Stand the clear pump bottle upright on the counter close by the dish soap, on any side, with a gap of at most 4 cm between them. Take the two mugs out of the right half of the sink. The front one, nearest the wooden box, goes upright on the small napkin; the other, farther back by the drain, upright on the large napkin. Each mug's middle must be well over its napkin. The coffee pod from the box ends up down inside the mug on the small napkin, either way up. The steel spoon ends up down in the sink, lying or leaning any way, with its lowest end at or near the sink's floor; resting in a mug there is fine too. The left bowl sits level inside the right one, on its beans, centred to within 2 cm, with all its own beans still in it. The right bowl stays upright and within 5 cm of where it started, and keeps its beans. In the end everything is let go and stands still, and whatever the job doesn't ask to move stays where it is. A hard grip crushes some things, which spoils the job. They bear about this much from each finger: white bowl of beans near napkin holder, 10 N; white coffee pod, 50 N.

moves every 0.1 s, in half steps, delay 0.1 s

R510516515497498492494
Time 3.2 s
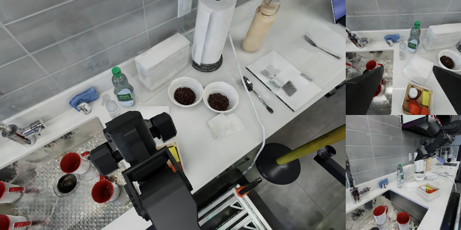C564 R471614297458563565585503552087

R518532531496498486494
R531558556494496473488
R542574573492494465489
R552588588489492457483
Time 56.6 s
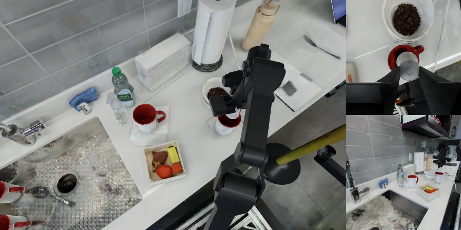C564 R555646326504598518598493520029

R500518500494500502500
R501538497489500505500
R499556498484500505500
R499562498483500506500
R500560500484500505500
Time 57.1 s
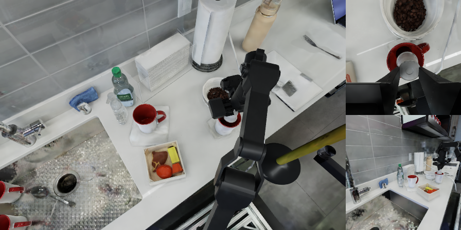C564 R555656326501600509598498520029

R500556500488500503500
R498548501492500503500
R500542500494500502500
R500532500
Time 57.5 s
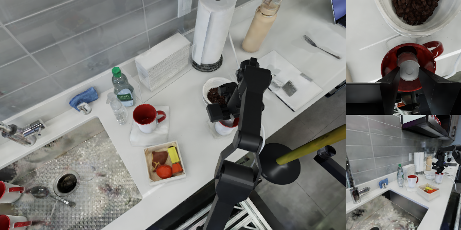C564 R554666325499600502598501520029

R500526500
R498514501
R498504501
R500500500500500500513
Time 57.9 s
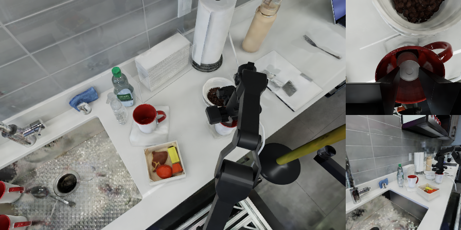C564 R554670325498600501598501520029

R500500500500500500513
R500498500500500500507
hold
hold
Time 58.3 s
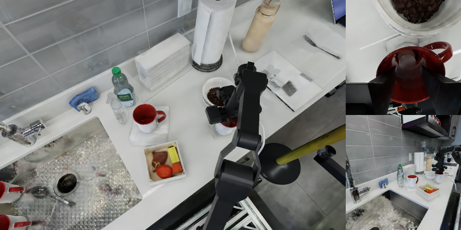C564 R554669325498600501598501520042

hold
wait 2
R500480500
R499460498503500501500
R500432500512500497500
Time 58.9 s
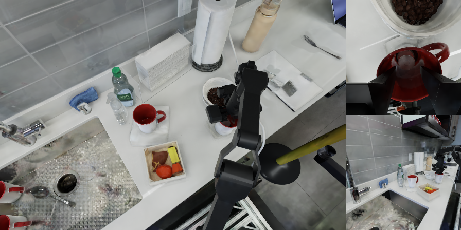C564 R554666325498600501598501520042

R499420498516500495500
R500418500520500494518
R500426500522500493518
R500432500522500493526
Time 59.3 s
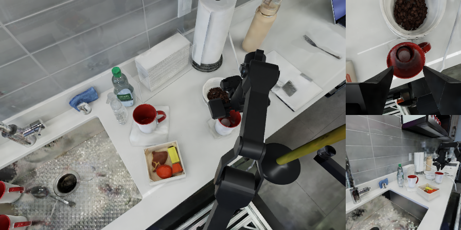C564 R555650326503599514598495520062

R498432501522500493516
R500444500517500494517
R500458500514500496506
R500478500508500497505
